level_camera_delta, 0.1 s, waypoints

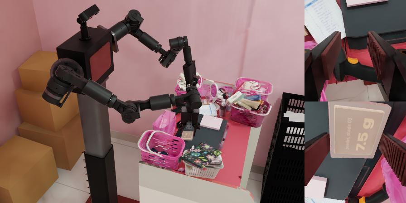R 203 1226 1464, 2 97 25, -100 0 8, 65. L 258 1142 1737, 18 98 -11, -49 -1 -87, 35. Camera 1321, 0 56 83, 100 0 0

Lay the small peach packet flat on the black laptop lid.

R502537503500496500494 L500499500501501500501
